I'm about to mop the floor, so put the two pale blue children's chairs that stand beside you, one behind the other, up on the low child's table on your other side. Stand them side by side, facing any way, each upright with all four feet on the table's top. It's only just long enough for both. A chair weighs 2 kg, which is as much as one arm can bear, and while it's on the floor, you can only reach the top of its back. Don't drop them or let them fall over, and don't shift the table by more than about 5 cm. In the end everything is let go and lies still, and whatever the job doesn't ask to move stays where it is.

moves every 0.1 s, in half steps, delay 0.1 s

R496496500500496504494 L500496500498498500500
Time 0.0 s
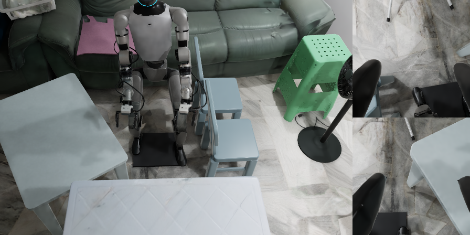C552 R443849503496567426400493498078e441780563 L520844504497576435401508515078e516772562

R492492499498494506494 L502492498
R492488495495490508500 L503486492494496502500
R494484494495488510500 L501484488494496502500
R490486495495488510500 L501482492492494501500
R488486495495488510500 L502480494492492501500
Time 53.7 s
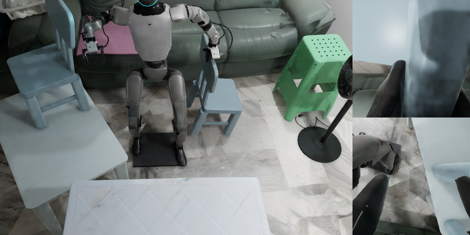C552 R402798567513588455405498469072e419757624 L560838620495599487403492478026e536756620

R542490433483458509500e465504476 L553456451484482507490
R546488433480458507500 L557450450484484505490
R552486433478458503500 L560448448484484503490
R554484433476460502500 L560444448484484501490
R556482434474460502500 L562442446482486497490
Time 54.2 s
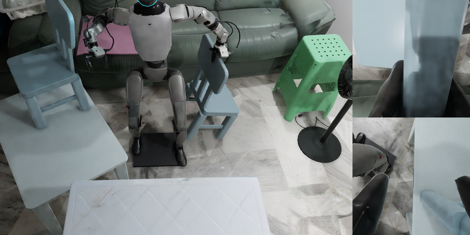C552 R409796554521583449419486444072e413759619 L567831612486597478407479470024e541754616

R560480436472464500500 L568440444482488493490
R564478436472464498500 L576436443483488489490
R570474438470466494500 L576434443483488487490
R572472441470466492500 L570434442483488487490
R555480459478476493500 L553450451485492489490
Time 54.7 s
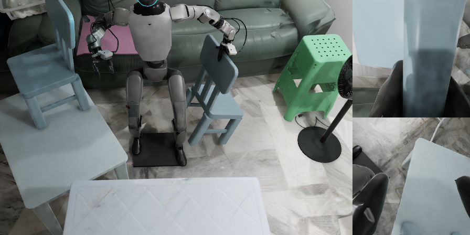C552 R419792541533573441433474430072e410763612 L574822605485594471410475466023e545750614

R555480461479478489500 L547450449485494489490
R561476460477478484500 L548448447483492491490
R554476463479480487500 L545450449483492491490
R560476466479482481500 L552448441481492487490
R569472462478482474500 L559442432479492485490
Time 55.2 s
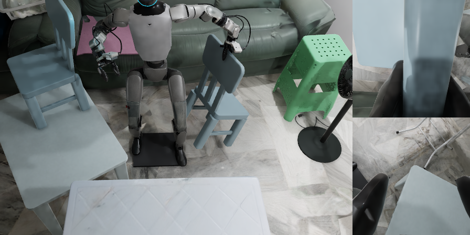C552 R430787532548560436443465426072e409768605 L579815600487593466412474461023e547746612

R560474468481484477500e500516470 L558446436479494485490
R564472470484484475500e500516466 L559444430477492482490
R572468467484482469500 L559440426475490482490
R562470472486486473500 L551444431479494485490
R564474474490486471500 L553444425477494484490
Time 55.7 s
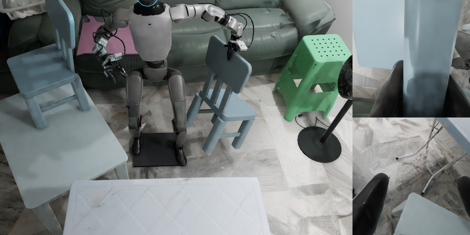C552 R442782524562542434443465425072e411772599 L586809594493592461414475456023e549744610

R572470471490484465500 L555440417475492482490
R560472474490486471500 L549446427475492484490
R564476478494486470500 L549444427475492484490
R572472475496484466500 L551440421475494482490
R564472478496486470500 L547444427477494482490
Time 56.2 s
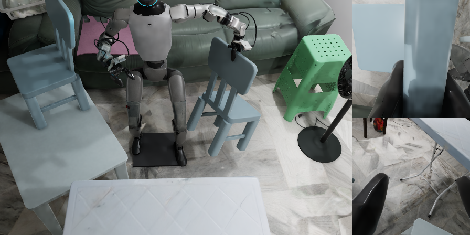C552 R452779518572526436442473423072e414777592 L590805587498590456416475452023e550743608

R567476480500484470500 L547444427477496482490
R576474479502482466500 L547442423477496482490
R567472482500484470500 L545444429477498482490
R567478486504484472500 L540444432477498482490
R569476488504484474500 L539444430475498482490
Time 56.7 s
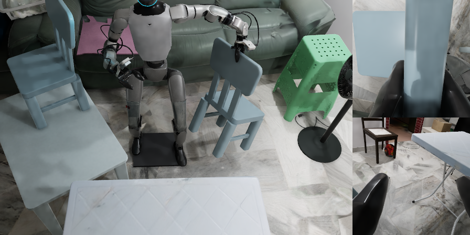C552 R464776513580511442443487419072e421781583 L594801582503588453418476448023e552742606

R571472489502484474500 L539444430477498482490
R563478494501486478500 L538446432477500482490
R556478496501486482500 L538444432479502483490
R552474497499486484500 L536446436479502483490
R546474499499488486500 L532448438479502485490
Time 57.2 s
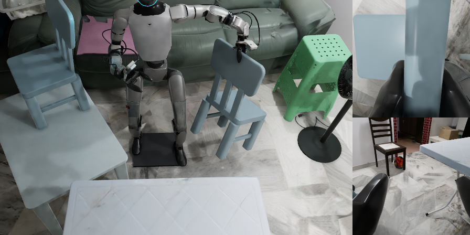C552 R474775510584502446446498416072e427783578 L596799580507587452420476446023e552741605

R536476502497490490500 L530452442479502485490
R528476504497492492500 L530448444481504485490
R522476503494492494500 L530444446481504485490
R520476503494492494500 L530442446481504485490
R520476505492492495500 L528442444479506485490
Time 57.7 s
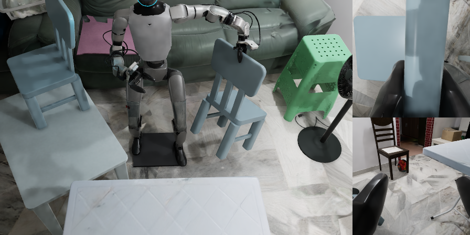C552 R477775509585500447447502415072e429783577 L597798579508587451420476445023e552741604

R520474505492492495500 L526442444479506485490
R516478505494494496500 L526442444481506485490
R510486503496496498500 L526440442481506485490
R504494502 L526442442479506485490
L526446444479506485490
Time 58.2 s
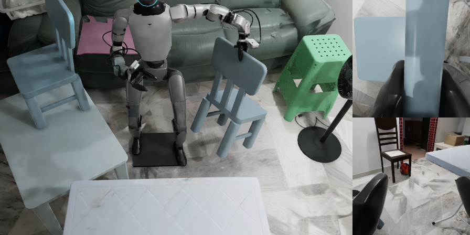C552 R479772509587497450450501413072e429783576 L597796579508587451420476444023e552739605

L526450444479506485490
L524452443481506487490
L524452443481506487490
L524452445481506487490
L519462455483506487490
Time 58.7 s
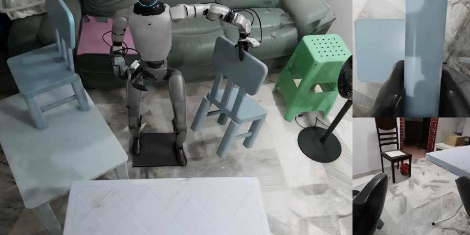C552 R479772510587497450450500413072e429783576 L598793577509586450420477445023e553738605

L512474469489504491490
L510482477492502493490
L509488485494502496490
L505494492
hold
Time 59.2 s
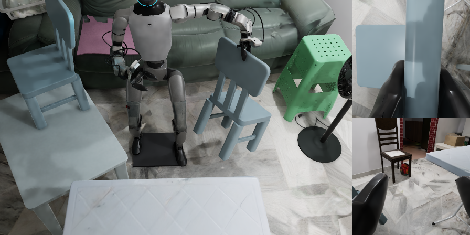C552 R479772510587497450450500413072e429783576 L600790573512582444418477448023e553737604

hold
hold
hold
hold
hold
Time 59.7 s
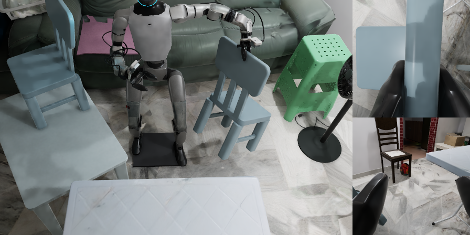C552 R479772510587497450450500413072e429783576 L601790573512582444418477448023e553737604

hold
hold
hold
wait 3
L501498488
L501498478
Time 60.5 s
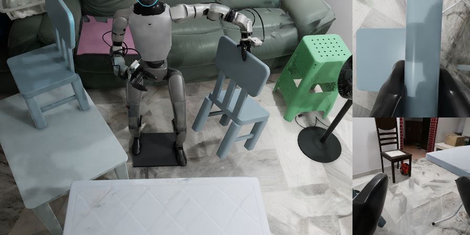C552 R479772510587497450450500413072e429783576 L601790573512582444418477448023e553737603

L502496468500500498490
L500496462498502498490
L501494456
L503492450498502498490
L502488444498504498490
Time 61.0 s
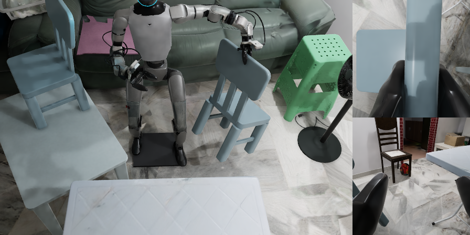C552 R479772510587497450450500413072e429783576 L601790565512581443417477449023e554738600

L500490442498506498490
L496488436500506498490
L496486436500506498490
L494482433502506498490
L492480431502506496490
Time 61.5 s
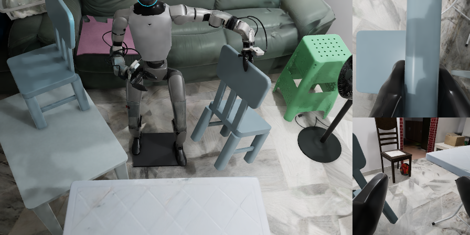C552 R479772510587497450450500413072e429783576 L599788551509580440415475453023e555739592

L487474429502508496490
L483470429500510494490
L479466428500512494490
L475462426500514494490
L469458426500516494490
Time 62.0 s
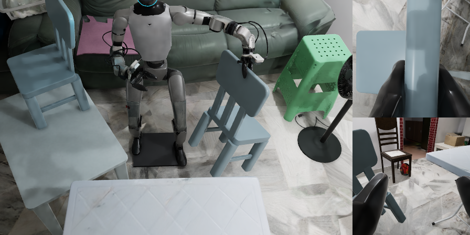C552 R479772510587497450450500413072e429783576 L595785535506580440413475458023e555739582

L465456428498516496490
L460458429498516496490
L456458429498516496490
L452456431498518496490
L450454431498518496490
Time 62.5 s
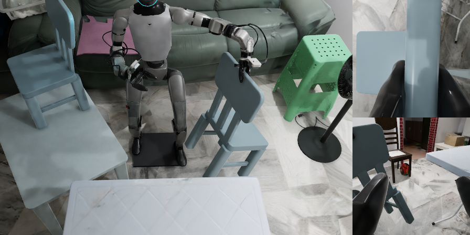C552 R479772510587497450450500413072e429783576 L588778521501580440409476467023e554736574

L448452433496520496490
L446450432496520496490
L444448434496520496490
L440446434496520496490
L438446438496522496490
